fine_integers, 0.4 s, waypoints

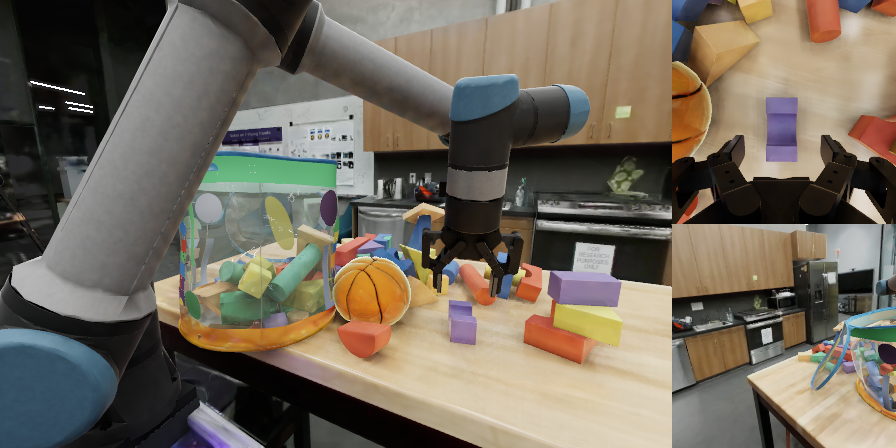R 428 291 85, -4 21 -98, 99 17 0, 70. Camera 455 -234 284, -42 89 -19, 90 43 -2
42794,29094,8455,-19185,-22685,-1978,6994

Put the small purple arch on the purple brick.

42617,29029,2606,-19092,-22844,-1949,7000
